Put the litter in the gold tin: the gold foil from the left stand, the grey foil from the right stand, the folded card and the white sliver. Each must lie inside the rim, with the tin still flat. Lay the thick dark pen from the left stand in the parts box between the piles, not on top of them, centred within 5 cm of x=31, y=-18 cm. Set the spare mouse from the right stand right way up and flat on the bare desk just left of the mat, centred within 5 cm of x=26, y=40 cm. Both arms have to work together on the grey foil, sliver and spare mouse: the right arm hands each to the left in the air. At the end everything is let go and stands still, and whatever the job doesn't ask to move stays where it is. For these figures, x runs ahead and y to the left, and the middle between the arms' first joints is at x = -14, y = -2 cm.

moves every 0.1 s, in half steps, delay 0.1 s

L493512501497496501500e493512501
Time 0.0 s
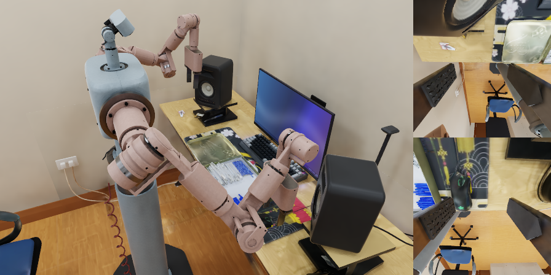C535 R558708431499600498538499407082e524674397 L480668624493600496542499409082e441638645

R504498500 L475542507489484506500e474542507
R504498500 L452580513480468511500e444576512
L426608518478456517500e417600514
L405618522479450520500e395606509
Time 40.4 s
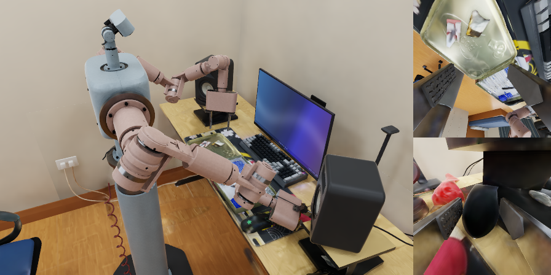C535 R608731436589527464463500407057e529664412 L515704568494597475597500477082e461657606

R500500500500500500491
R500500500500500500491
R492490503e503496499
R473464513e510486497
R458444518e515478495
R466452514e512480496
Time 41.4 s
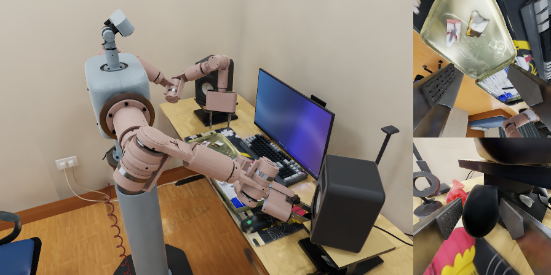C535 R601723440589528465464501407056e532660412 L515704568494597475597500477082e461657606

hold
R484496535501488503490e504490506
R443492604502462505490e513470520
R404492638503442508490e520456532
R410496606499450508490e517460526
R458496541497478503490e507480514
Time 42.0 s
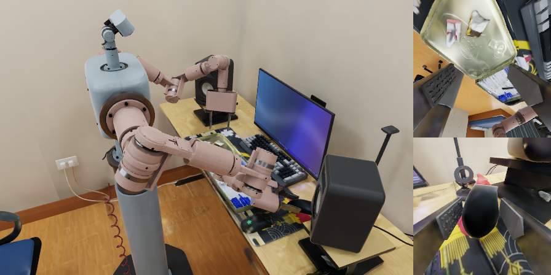C535 R587722459594533491490501400056e533655414 L515704568494597475597500477082e461657606

R492496510
hold
hold
hold
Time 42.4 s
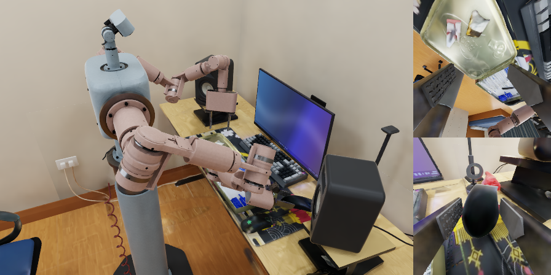C535 R584722462594533496496500400056e534653416 L515704568494597475597500477082e461657606

R498500514502496501490e499498502
R497500551504484500490e500496511
R489498601507470499490e498494521
R474494649510456497490e495494533
R454488684512446498490e494490543
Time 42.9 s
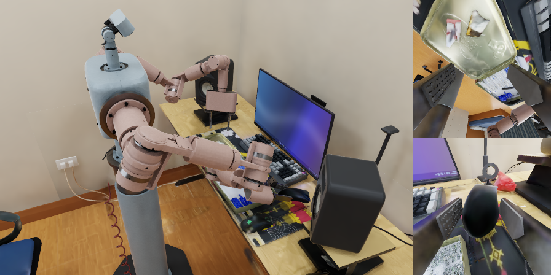C535 R583722476594533511511504401056e534652419 L515704568494597475597500477082e461657606

R428484706510436497490e491486548
R397480717508428497490e490484552
R368478714507426494490e487484555
R345476697503424493490e484482556
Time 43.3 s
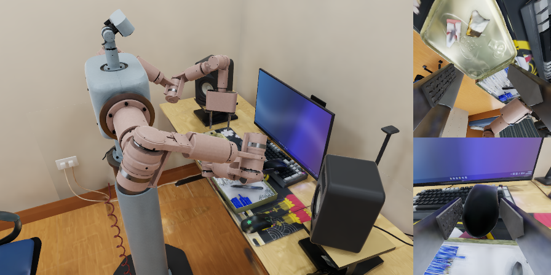C535 R566719518578529555555510417056e532650428 L515704568494597475597500477082e461657606

R328480670499426491490e485480552
R327486640497432490490e484482550
R334494608497438492490e485484543
R355496575497448492490e488484534
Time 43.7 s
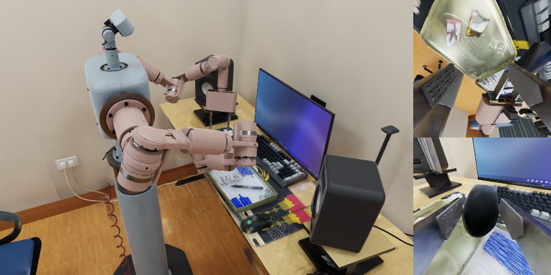C535 R532715551542526587589506455056e529647438 L515704568494597475597500477082e461657606

R392498549497462492490e490488526
R436500526498476495490e493492517
R475500509499490497490e498496506
R495500502
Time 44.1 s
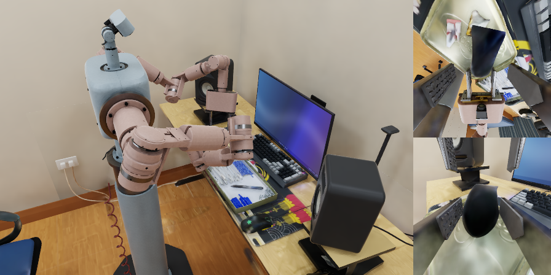C535 R513715560521526594597501478056e527644443 L515704568494597475597500477082e461657606

hold
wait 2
L499520502511504500500e501504492
L499558504533510494500e500518474
L501578498546514488500e498530462
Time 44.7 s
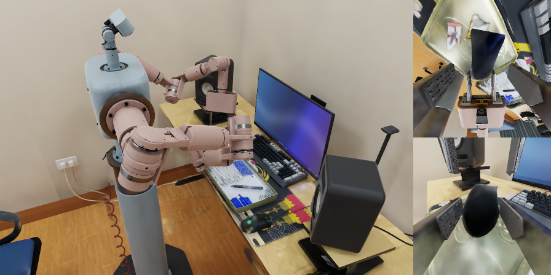C535 R513715560521526594598501478056e527644443 L515707569495598482597501475082e461657605

L501560492537514489500e496526466
L501526492516508493500e499512482
L501506496
hold
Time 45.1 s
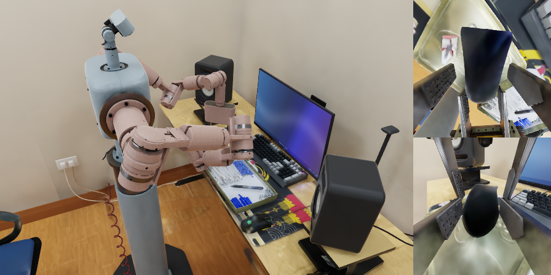C535 R513715560521526594598501478056e527644443 L515717568500600502595500468082e460662600

hold
hold
L500500500500500500465
L500500500500500500465
L500500500500500500485
